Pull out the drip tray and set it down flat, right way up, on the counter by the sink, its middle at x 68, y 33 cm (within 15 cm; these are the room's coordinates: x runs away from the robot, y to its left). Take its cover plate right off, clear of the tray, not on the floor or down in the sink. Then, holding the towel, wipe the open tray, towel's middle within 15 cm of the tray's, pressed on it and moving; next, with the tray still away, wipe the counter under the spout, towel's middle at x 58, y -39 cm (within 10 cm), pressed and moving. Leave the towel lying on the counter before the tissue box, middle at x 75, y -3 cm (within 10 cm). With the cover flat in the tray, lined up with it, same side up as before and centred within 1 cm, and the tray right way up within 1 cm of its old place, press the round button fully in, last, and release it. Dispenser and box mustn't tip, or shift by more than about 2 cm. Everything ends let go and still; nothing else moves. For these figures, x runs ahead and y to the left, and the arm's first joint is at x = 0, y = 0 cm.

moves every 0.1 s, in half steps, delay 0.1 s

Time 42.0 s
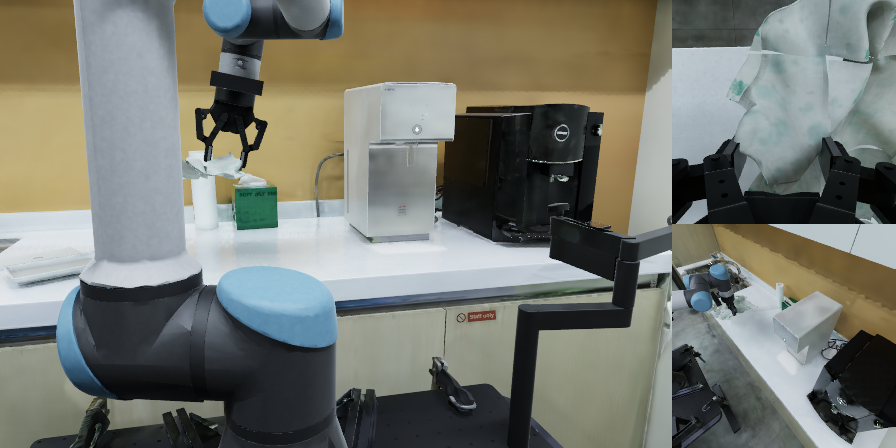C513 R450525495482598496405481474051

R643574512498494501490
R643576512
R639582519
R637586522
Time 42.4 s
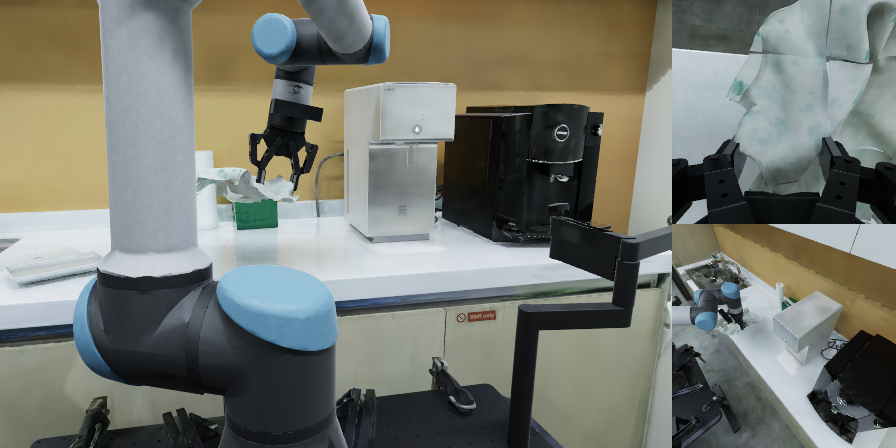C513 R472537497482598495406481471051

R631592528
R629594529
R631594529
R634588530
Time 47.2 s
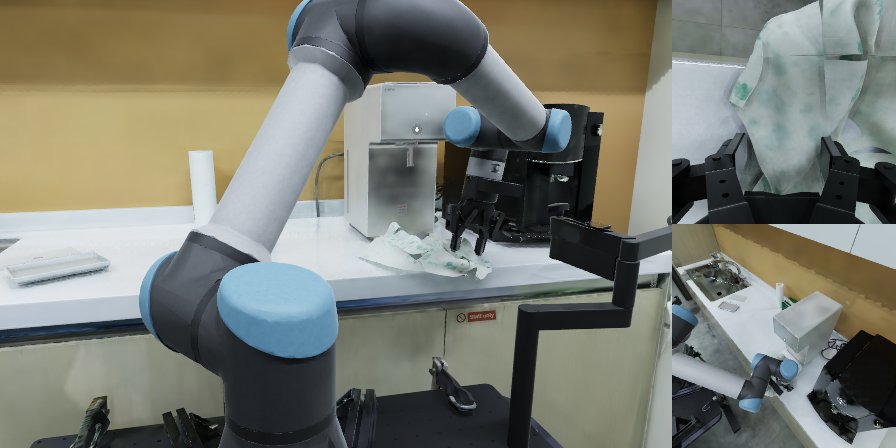C513 R570573518482598495406481472050

R446508488
R465506494
R478506496
R486506499
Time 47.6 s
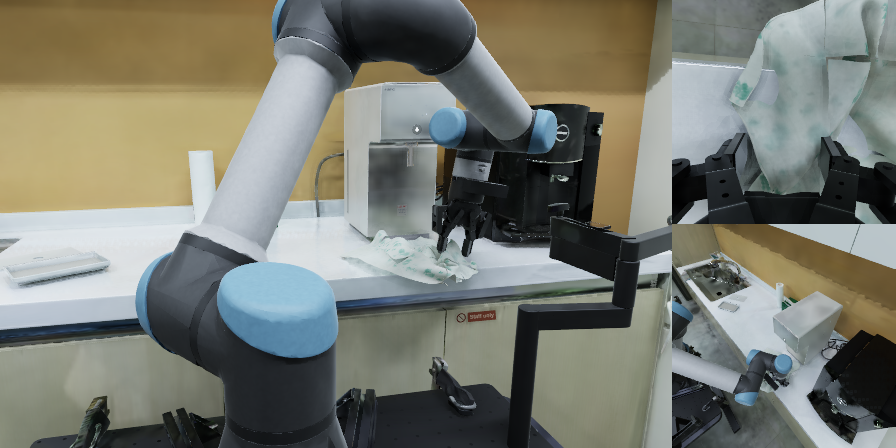C513 R564574516483598495406482472050

R488506499
R488506499
R488506499
R488506499
R488506499
R488506499
R488506499
R488506499
R488506499
R488506499
R501506502
R514506506
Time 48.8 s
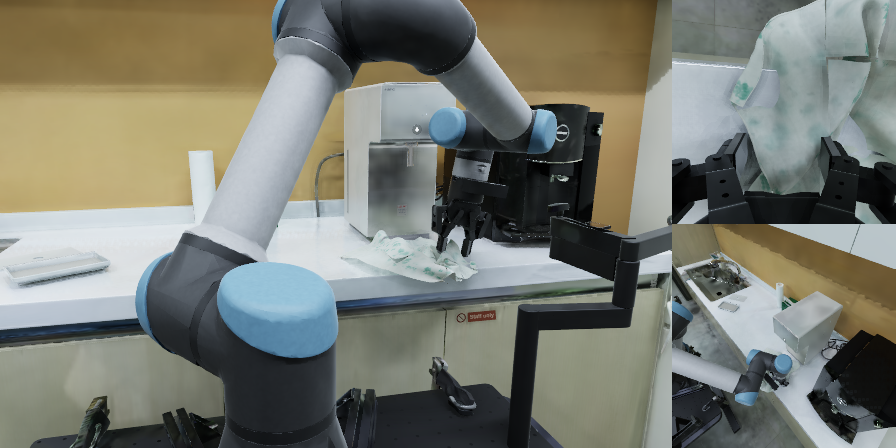C513 R563574516482598495406482472050

R535506511
R550506512
R551506511
R543506509
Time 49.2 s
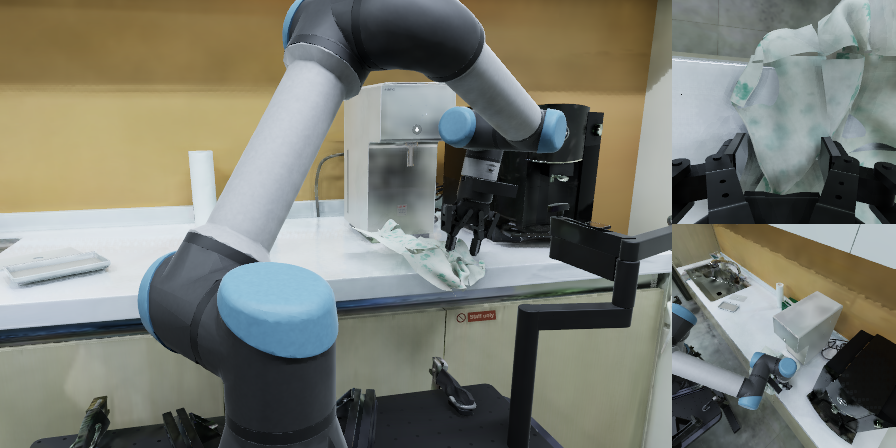C513 R570574518482598495406481471050

R510506502
R484506495
R455506488
R440506485
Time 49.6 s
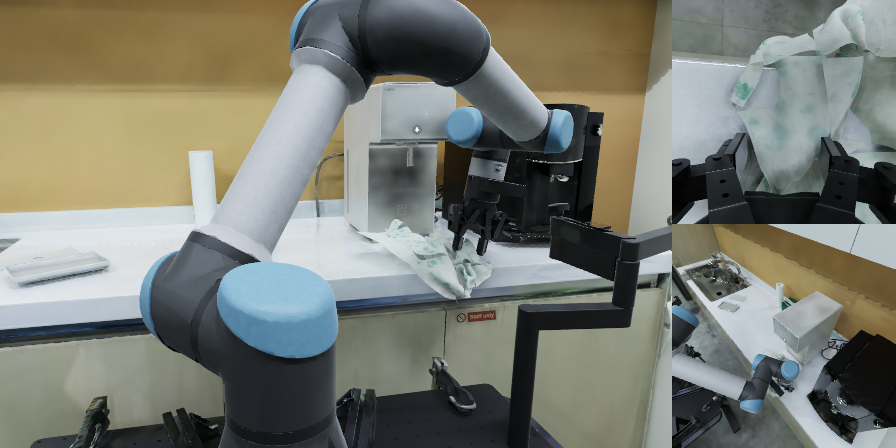C513 R572574518482598495406482471050

R438506486
R444506489
R478506496
R501506502
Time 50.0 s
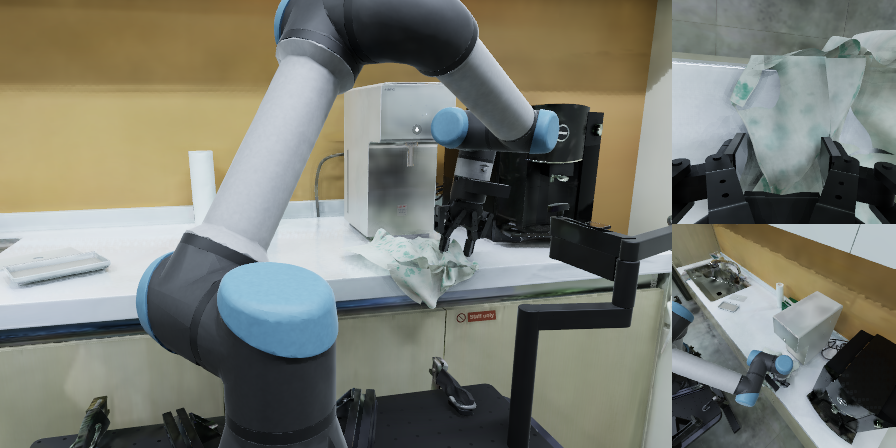C513 R564574516483598495406482472050

R522506507
R524506507
R518506504
R507506501
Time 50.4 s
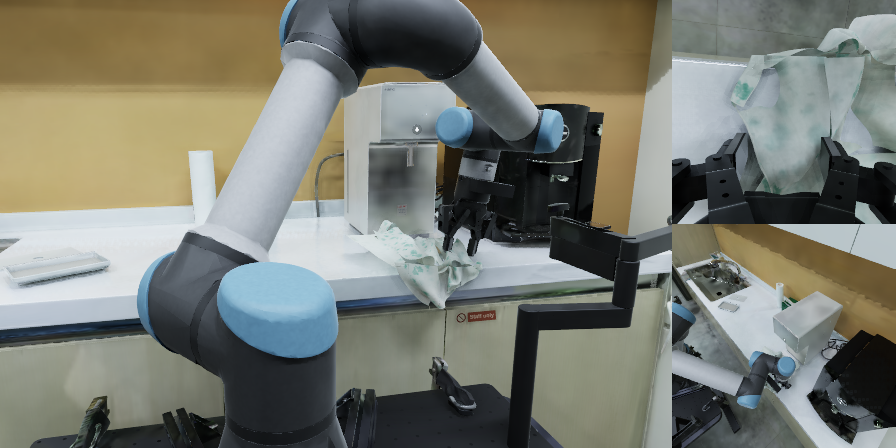C513 R568574518482598495406481471050

R499506498
R499506498
R499506498
R499506498
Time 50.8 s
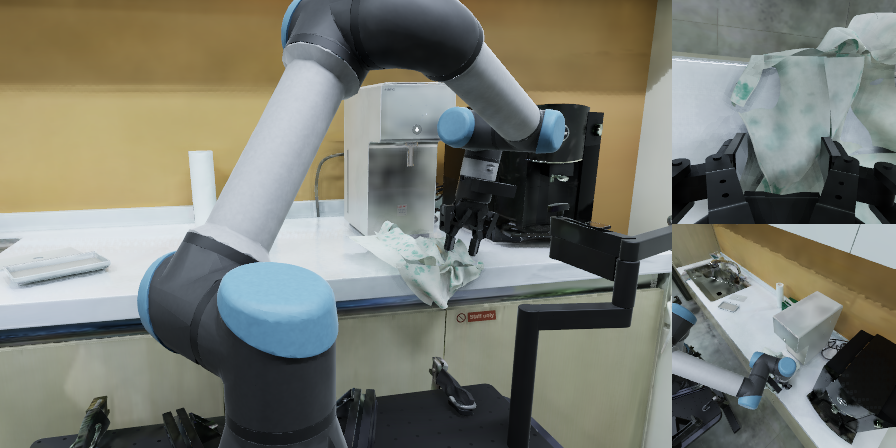C513 R568574518482598495406481471050

R499506498
R499506498
R499506498
R499506498
R499506498
R499506498
R499506498
R489494497
R479482495
R451470490
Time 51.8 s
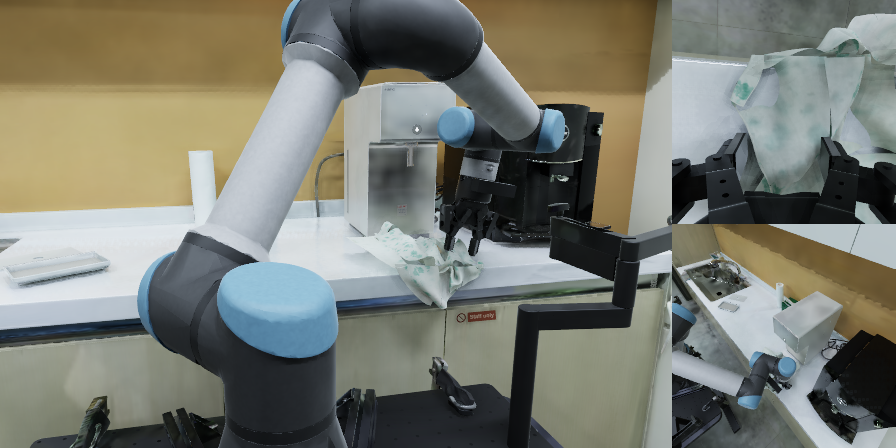C513 R567573517482598495406481471050

R430464488
R397474480
R378484475
R362492472
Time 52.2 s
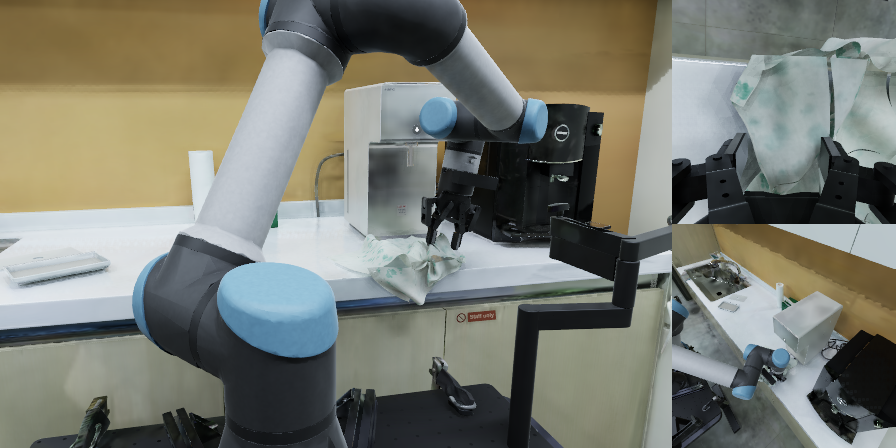C513 R554569514481598494406480472050

R362490472
R361490473
R362492472
R361492473503502501490
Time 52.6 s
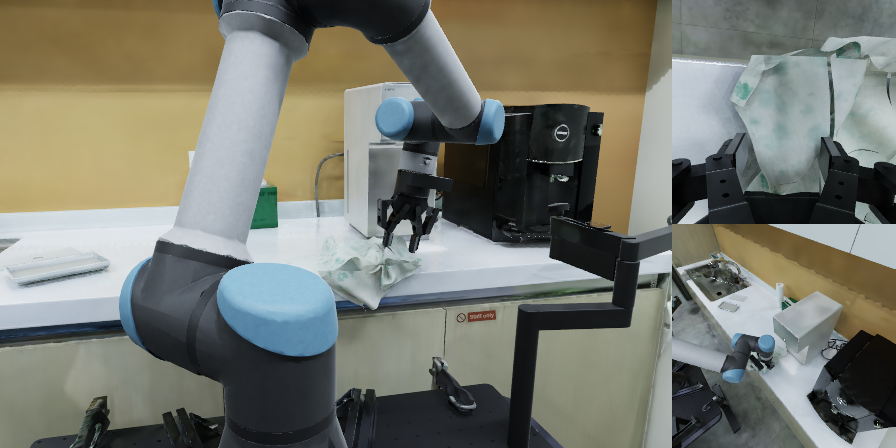C513 R530569509481598494406480472050

R361492474503504501490
R359492482502518499490
R360492489502532499490
R364492500502552499490
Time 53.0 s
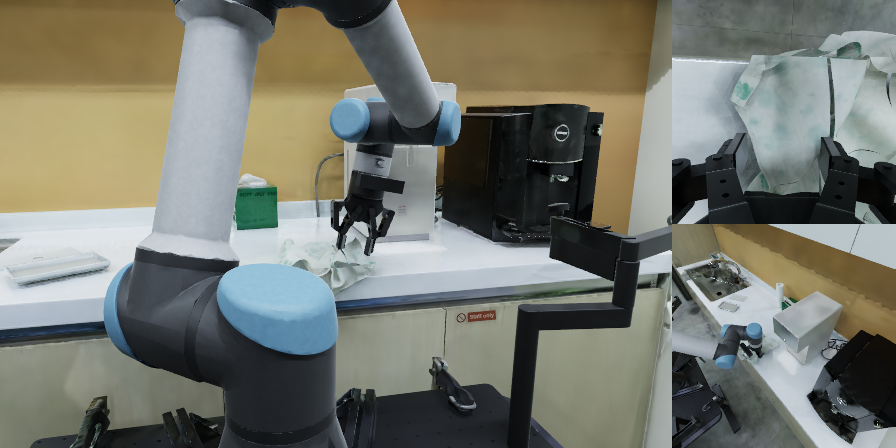C513 R505569505481598495405480478050

R368492507503562501490
R371492513502568499490
R372492512502568499490
R375492512500568500490
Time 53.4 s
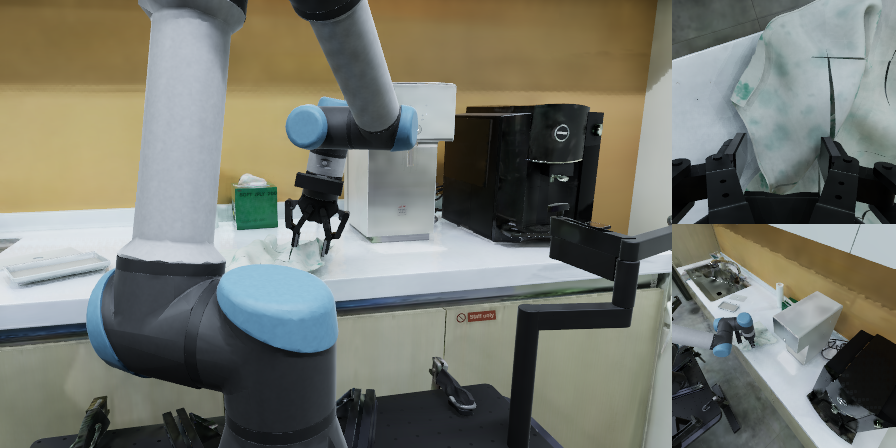C513 R479569506481598504404481520050

R375492512501570502490
R386492525503570501490
R396494535503570501490
R416494559502568499490
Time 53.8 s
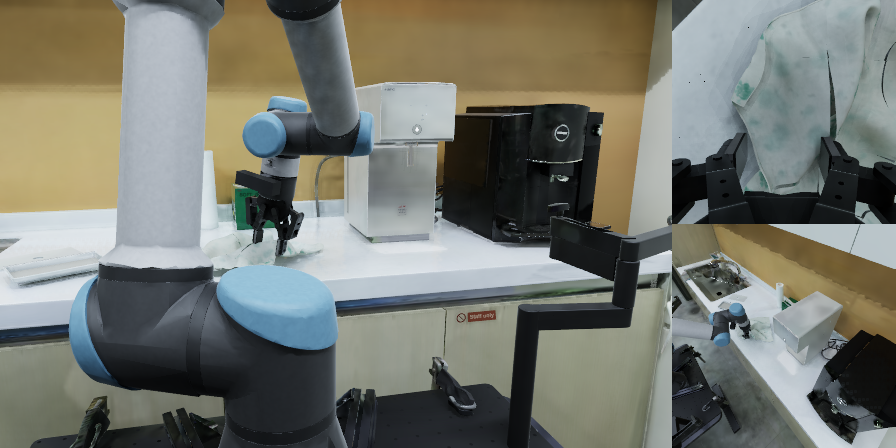C513 R461569509484598511419481555050

R427494571500568500490
R439494585500568500490
R444496587501568502490
R456498574501554502490
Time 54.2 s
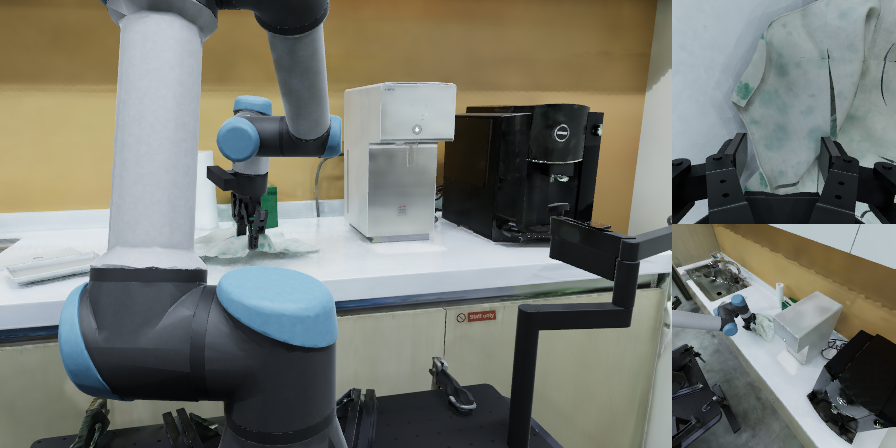C513 R449568522490598516449481584050

R465500557501542502490
R480506531500522500490
R488512516500512500490
R495510503
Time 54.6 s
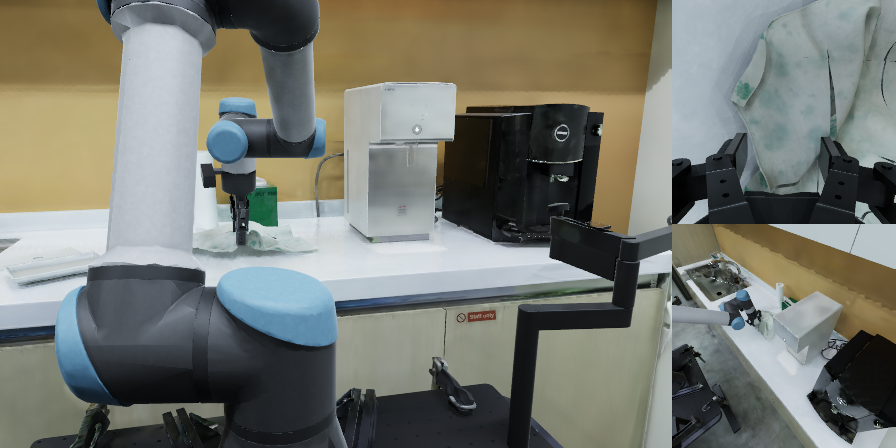C513 R444569531494598518471481594050

R495502503
R496498500
R496498500
R496498500
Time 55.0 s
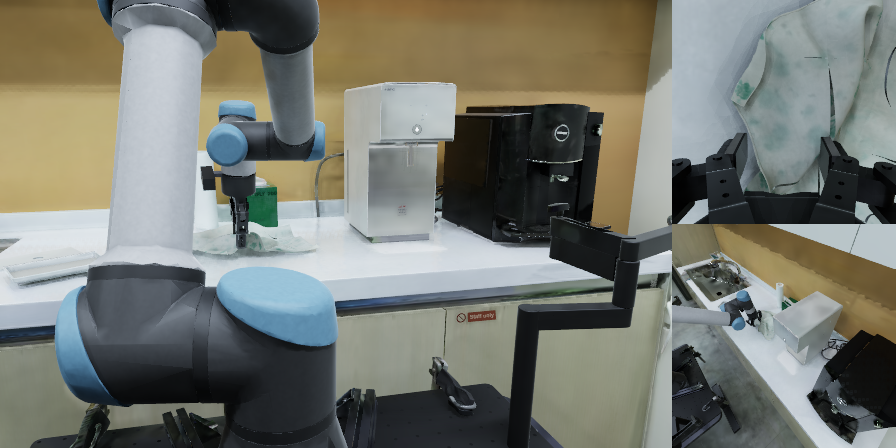C513 R444570531494598518472481594049

R496498500
R496498500
hold
hold
hold
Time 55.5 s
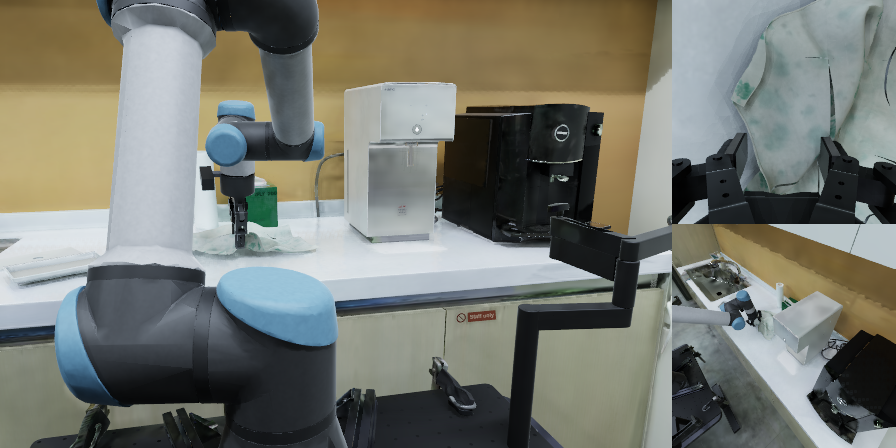C513 R443570531494598518472481594049

hold
R501498502502500499536
R501498502502500499536
R500498500500500500536
R499500498500500500527
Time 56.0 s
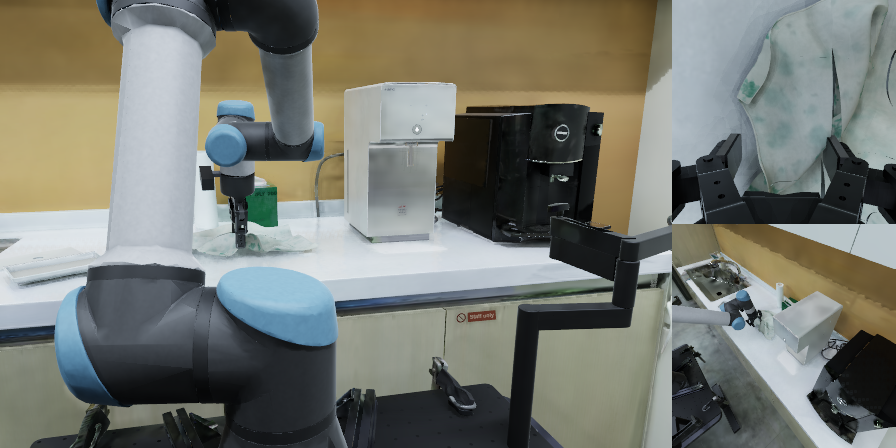C513 R443570532494598519472480594065

R500500500500500500514
hold
hold
hold
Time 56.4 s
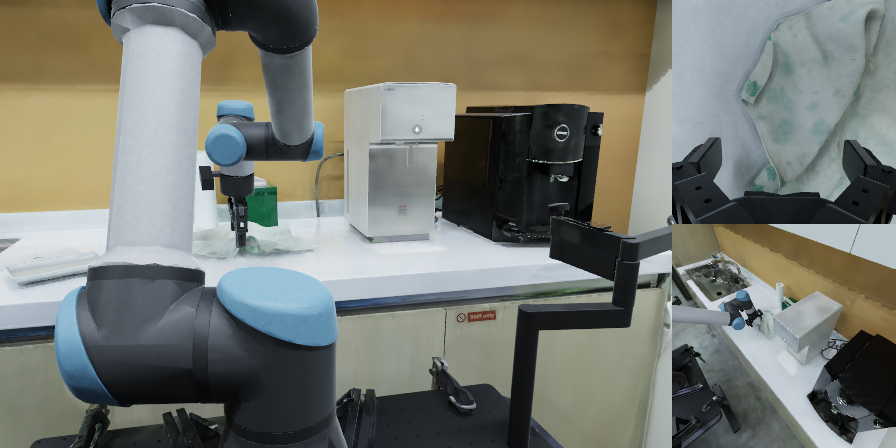C513 R443570532494598519472480594085

hold
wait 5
R503486496
R503472494
R503452489501502502500
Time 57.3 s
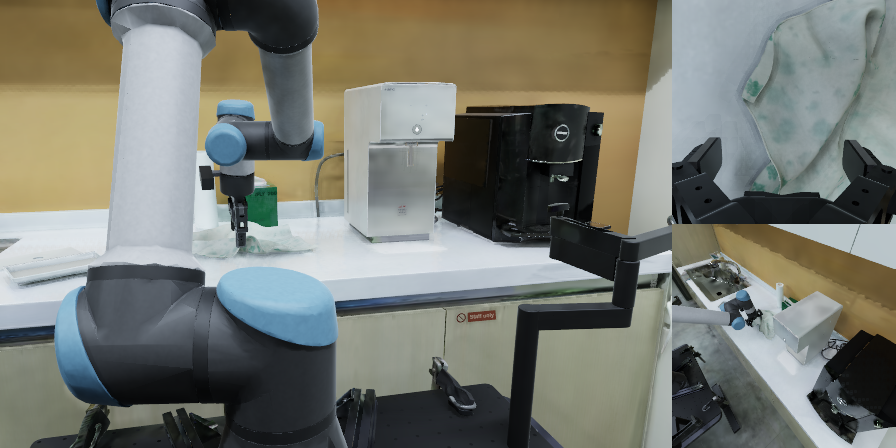C513 R443569531494598519472481594085

R502440490501504502500
R498434492501520506500
R495436496502534508500
R488438499503556514500
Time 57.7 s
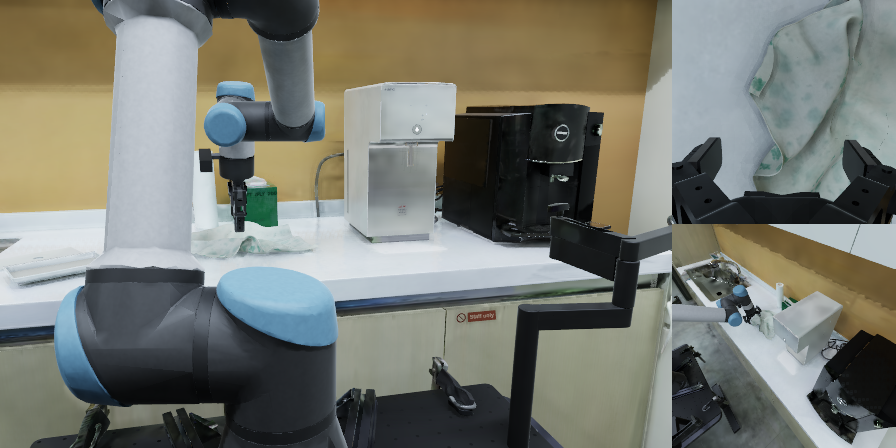C513 R443559529494598519479480596085

R485438501502568517500
R480438504502582521500
R480438504503586523500
R479438507504588525500
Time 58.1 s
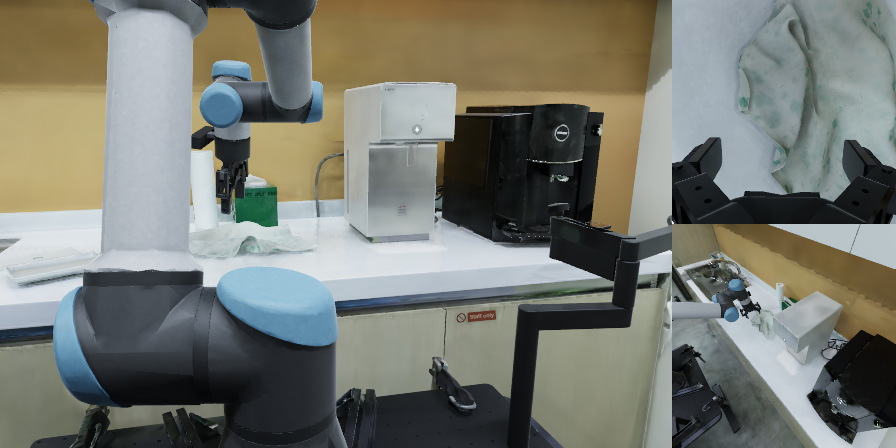C513 R441549529492597523523479595085

R479438507504588525500
R477436508503590523500
R478438505503590523500
R478438505503588523500
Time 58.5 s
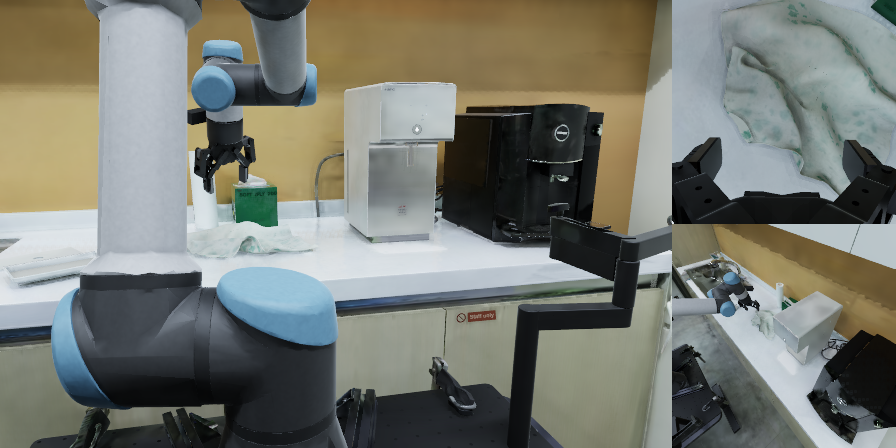C513 R437537531494595530578486561085

R480440504503586523500
R481446503503574519500
R483456502502562517500
R488468502501540511500
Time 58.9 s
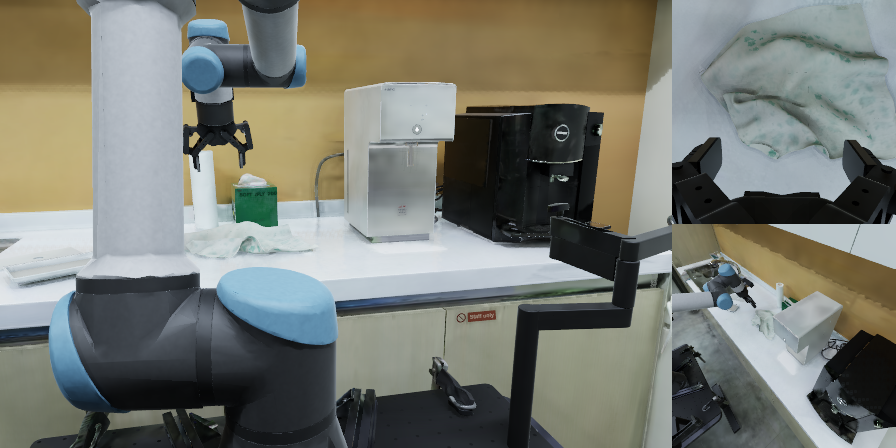C513 R435529531497594534598496522085

R492476502502528508500
R496486500502512504500
R496494500501506502500
R496498500
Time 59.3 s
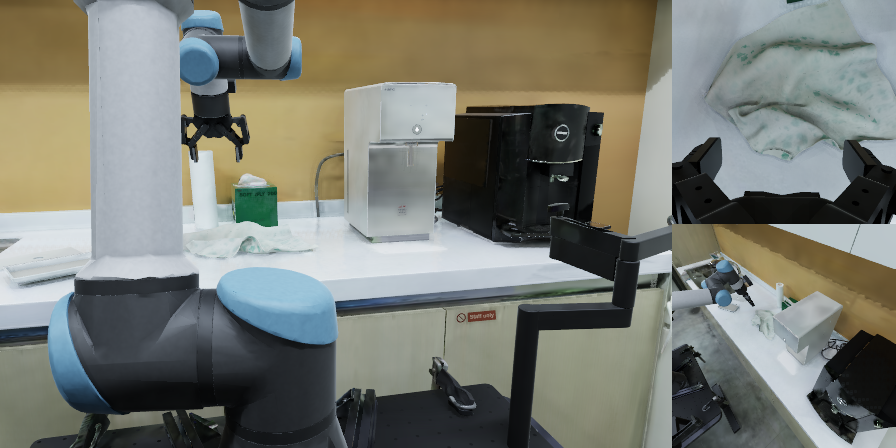C513 R434526532498594535600500505085

hold
hold
hold
R485504497502504499460
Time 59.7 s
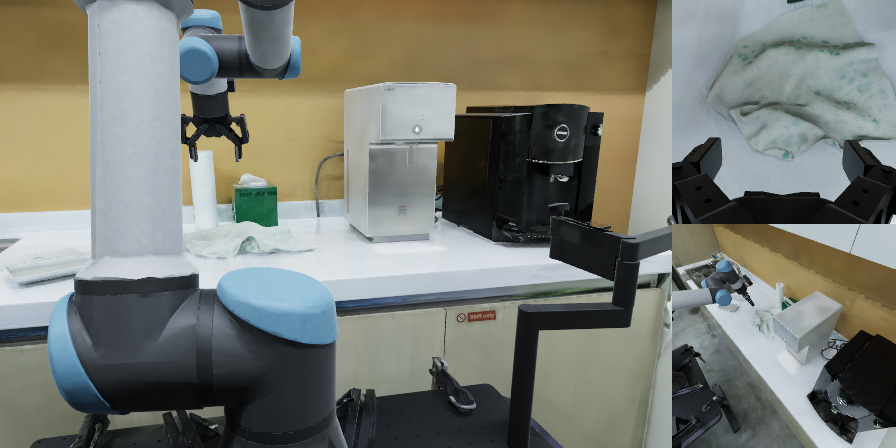C513 R433525531498594535600500505085

R469508494504508498460
R432516484510518497460
R408526477513524495473
R377534469517532493488
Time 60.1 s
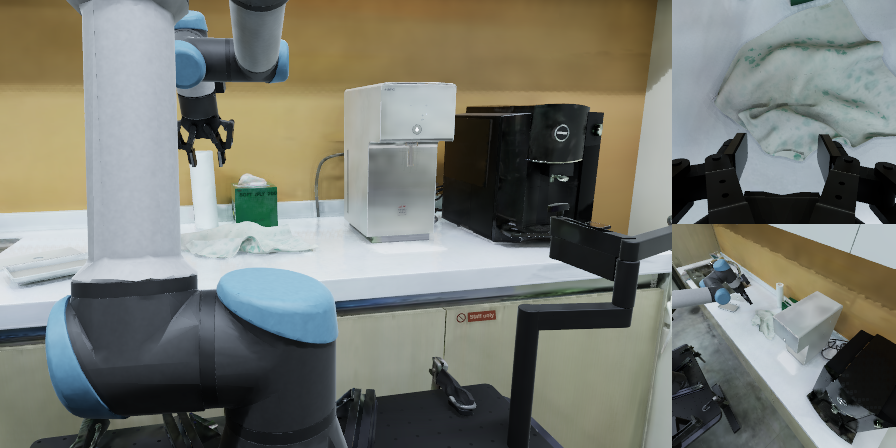C513 R426526530502592538600499498046

R364540466519536492500
R351542464520538491500
R351540464520538491500
R352538466520538491500
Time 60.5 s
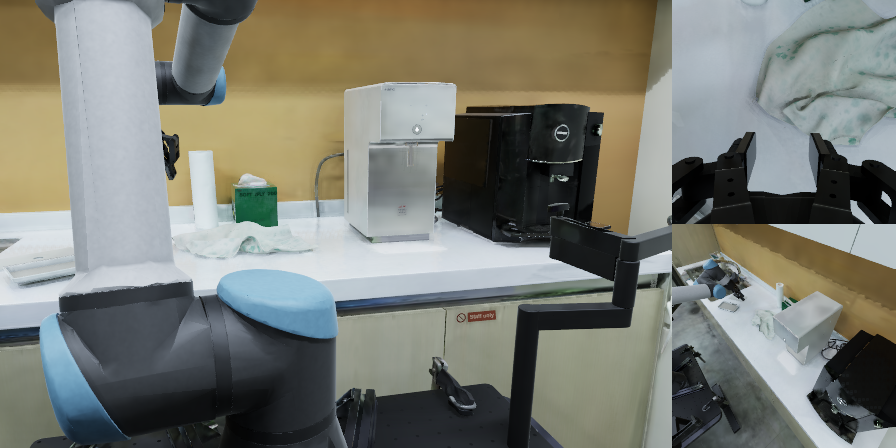C513 R401533524516587547597496476039

R352538466520540491500
R351540464520540491500
R351540464520538491500
R353540463520538491500
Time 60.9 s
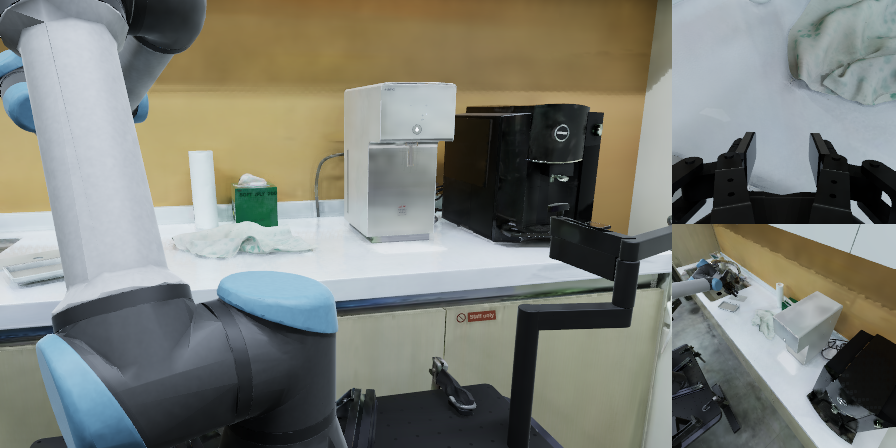C513 R371540516535578552586496449039

R351540464520538491500
R359548466519536492500
R368554473519532492500
R395568486512522493500
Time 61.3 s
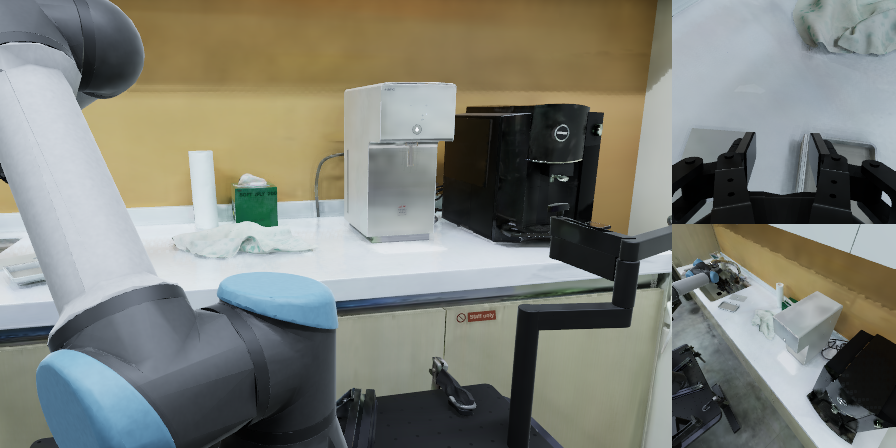C513 R349546511549570552574499433039

R414576496507514496500
R437588504
R445592507
R462578509
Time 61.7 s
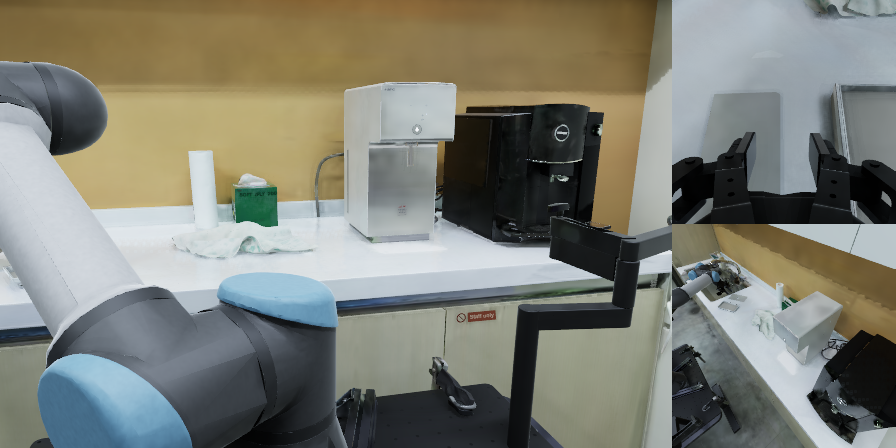C513 R332561510554567551568501427039

R473556505
R488530502
R495516498
R500508500
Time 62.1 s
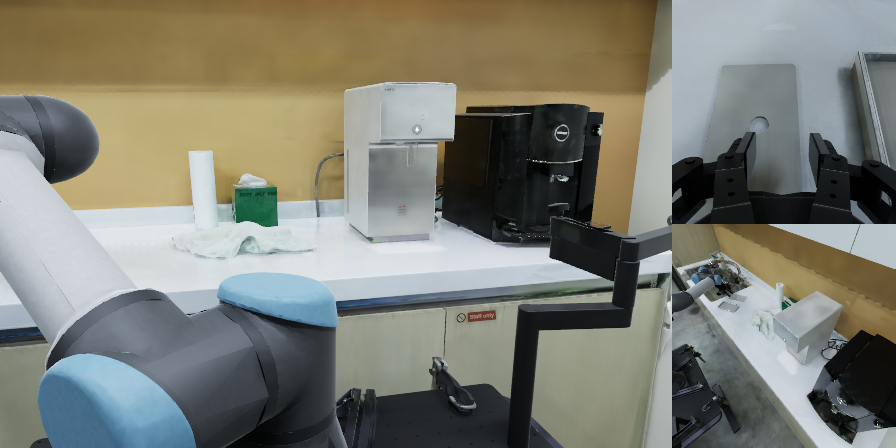C513 R329567511554567551568501427039

R500506500
R500506500
R500506500
R500506500
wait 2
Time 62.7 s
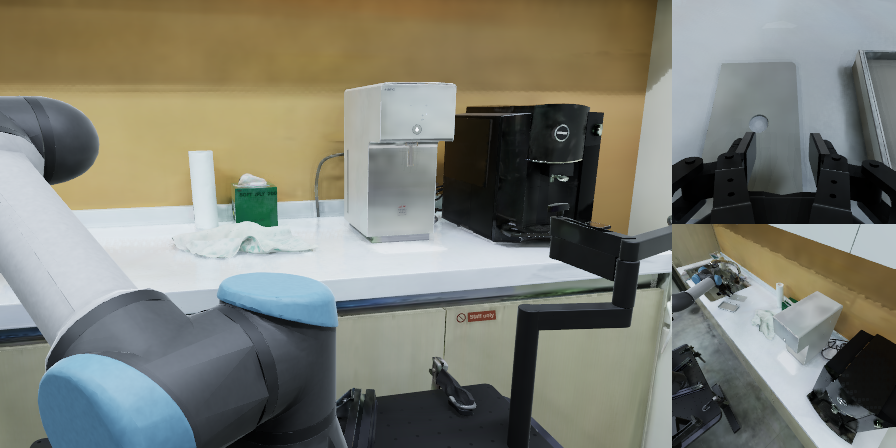C513 R329568511554567551568500427039

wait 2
R508504507
R516510514
R532518530500496500500
R542520541
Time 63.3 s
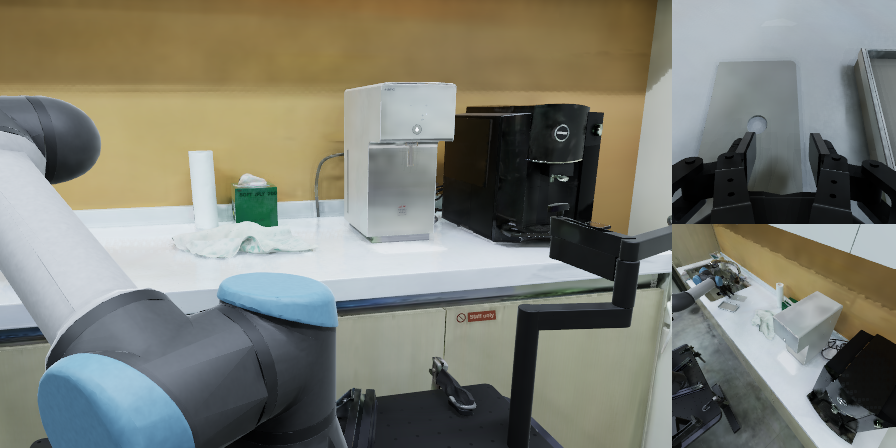C513 R331570513554567551568500427039

R541516539
R532508530503498501500
R517502516
R508500507
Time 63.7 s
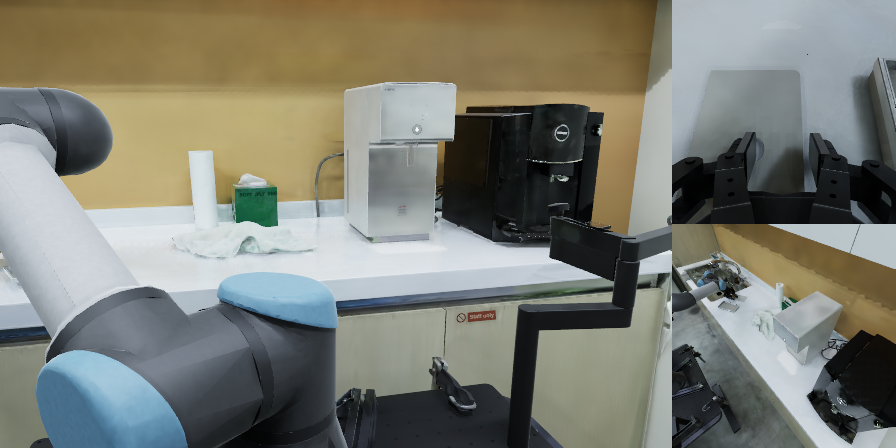C513 R337575518553567552570500428039

R503500501
R500504500
hold
hold
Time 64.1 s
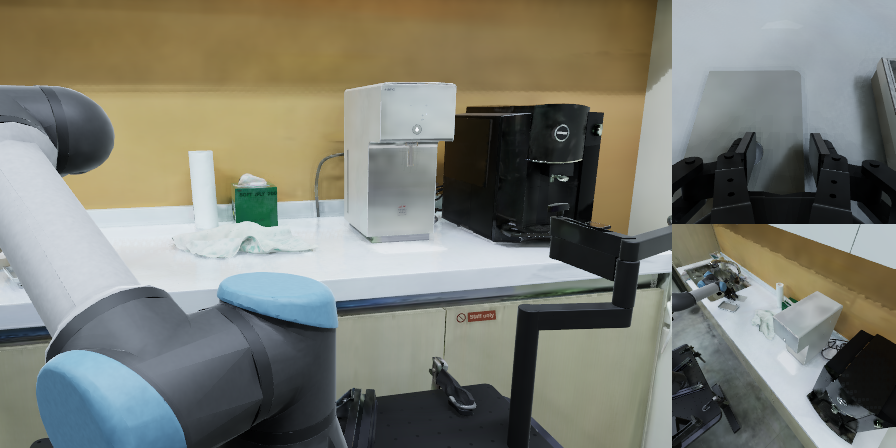C513 R337575519553567553570501429039

R502500499500500500461
R502500499500500500461
R502498499500500500463
R504496495500500500471
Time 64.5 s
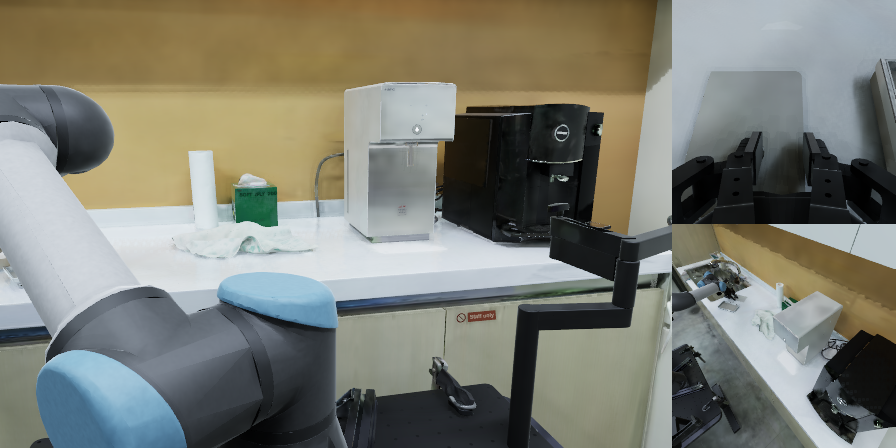C513 R337575519553566553570500429029

R503494496500500500471
R504494495500500500471
R500496500
hold
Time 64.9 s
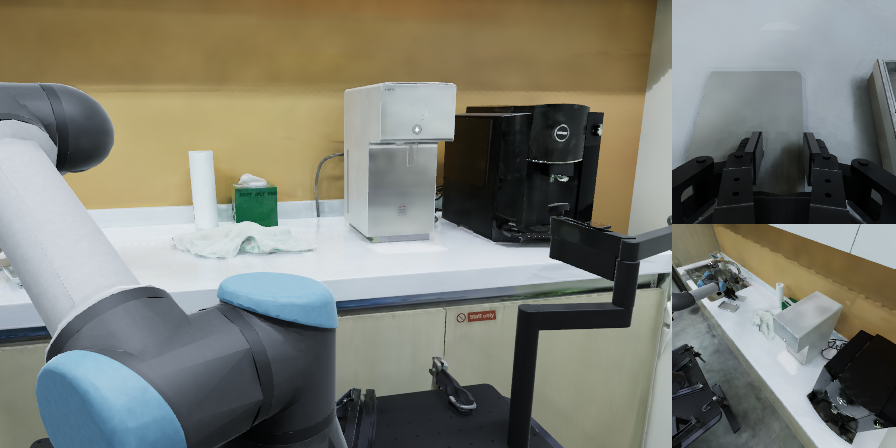C513 R338575518553566553570500429029

R500494500
R500496500
R500496500
R500496500
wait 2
R501482497
R500468496
R500446487
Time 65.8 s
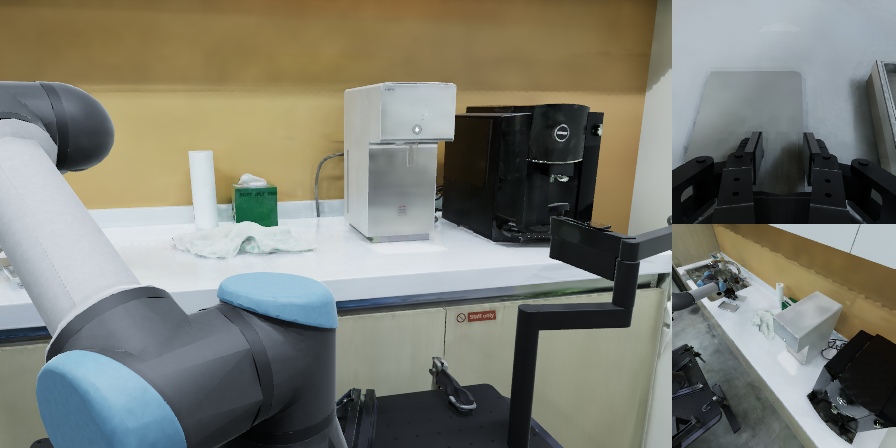C513 R338573518553566553570500429029

R498436476
R497440443500498500490
R496454416500496500490
R496472420
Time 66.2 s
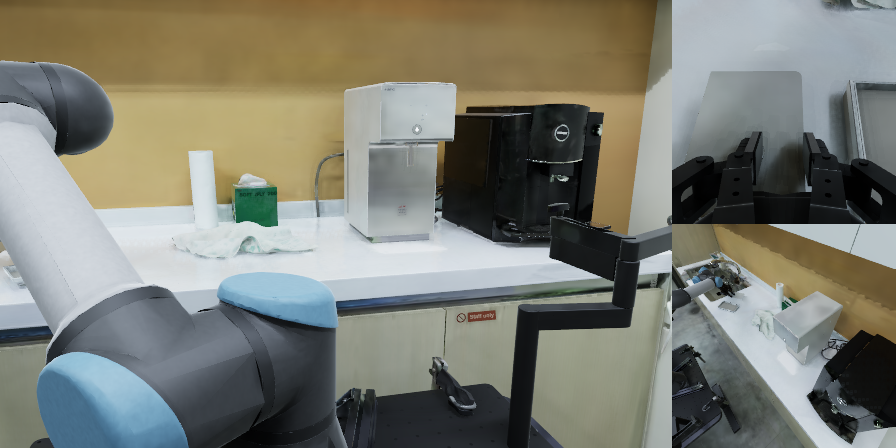C513 R338564512553566553571500429029

R495480444501496502490
R496490475
R498496488
hold
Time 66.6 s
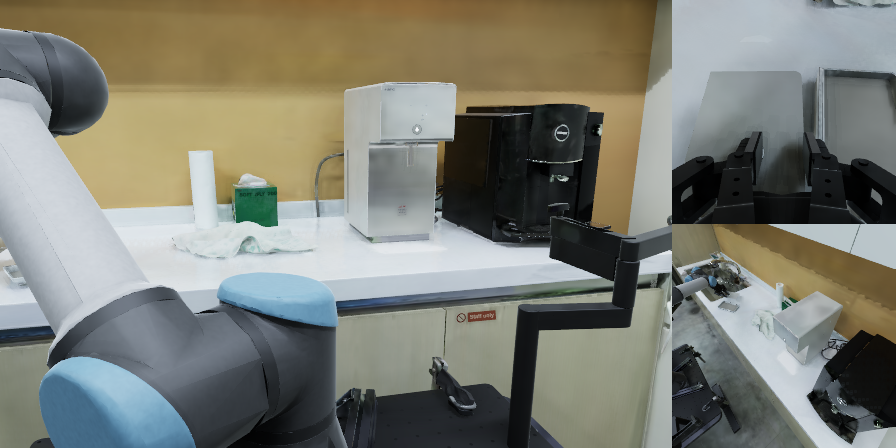C513 R337561502552567554572500431029

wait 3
R514500492498502501490
R528500485496502500490
R560504468492506502490
R580504459490506503490
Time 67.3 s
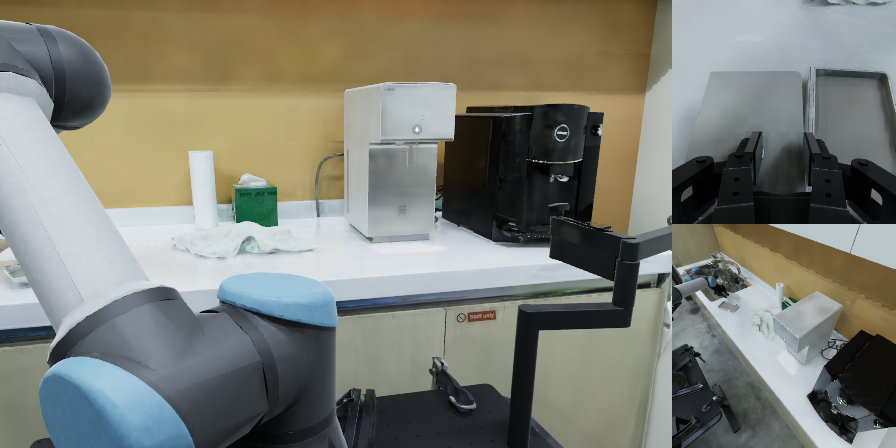C513 R341561499552568552571499430029

R599506452489510506490
R599504452488508504490
R587508458488508504490
R574508465490506503490
